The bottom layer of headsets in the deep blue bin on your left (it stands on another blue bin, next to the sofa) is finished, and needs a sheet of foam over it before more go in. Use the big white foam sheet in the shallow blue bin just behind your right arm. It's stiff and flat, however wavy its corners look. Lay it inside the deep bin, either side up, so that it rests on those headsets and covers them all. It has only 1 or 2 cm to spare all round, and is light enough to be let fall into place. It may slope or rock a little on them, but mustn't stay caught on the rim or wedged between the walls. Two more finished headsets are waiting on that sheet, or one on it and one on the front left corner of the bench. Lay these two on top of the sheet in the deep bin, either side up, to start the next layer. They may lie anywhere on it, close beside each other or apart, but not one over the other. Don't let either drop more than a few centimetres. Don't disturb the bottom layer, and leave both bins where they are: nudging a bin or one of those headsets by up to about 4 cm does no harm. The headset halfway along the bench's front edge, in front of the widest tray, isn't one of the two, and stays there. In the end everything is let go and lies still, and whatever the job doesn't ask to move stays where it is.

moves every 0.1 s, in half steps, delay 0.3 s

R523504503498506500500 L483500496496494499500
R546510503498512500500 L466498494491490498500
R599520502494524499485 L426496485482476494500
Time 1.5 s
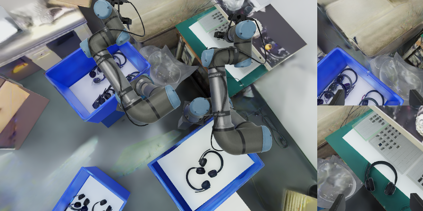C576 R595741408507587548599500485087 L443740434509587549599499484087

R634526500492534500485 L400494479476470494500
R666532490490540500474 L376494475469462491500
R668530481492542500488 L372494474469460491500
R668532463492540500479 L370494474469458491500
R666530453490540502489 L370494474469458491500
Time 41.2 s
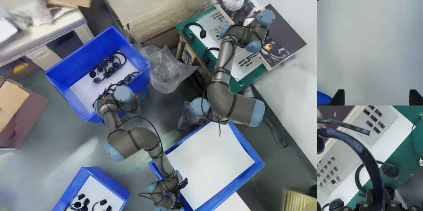C576 R629772417503599515478515404015 L542850195555573540441568457087

L498476499516500480500
L497472497519500477500
L497476497516500480500
L497476497514500480500
L497474497515500478500
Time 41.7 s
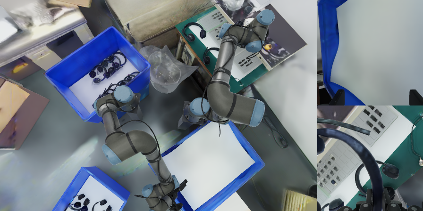C576 R629772417503599515478515404015 L542844195566558549454582466087

L497474495515502478500
L499474496516502480500
L498472499516500480500
L497474497514500480500
L497480497510500483500
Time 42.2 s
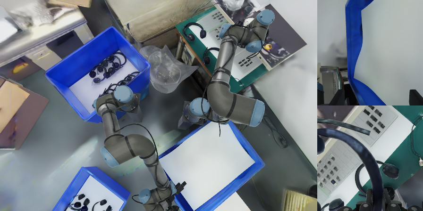C576 R629772417503599515478515404015 L542838194574539555469592477087

L500484498507500488500
L500488498504500493500
L500496498
hold
hold
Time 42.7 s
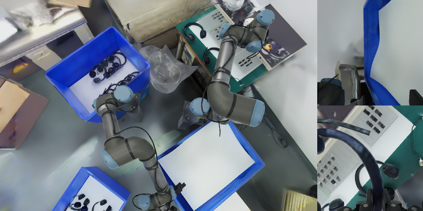C576 R629772417503599515478515404015 L542833194578523558482597486087

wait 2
L498504499496500507500
L497508497489500515500
L493520498477500532500
L495526497467500543500
L493534496460500553500
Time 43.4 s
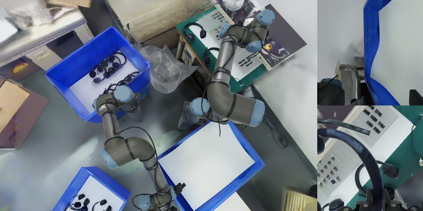C576 R629772417503599515478515404015 L541833194578526557479597485087

L492534494458500556500
L490534494457500558500
L490534494457500558500
L490534494457500558500
L492532492459500558500
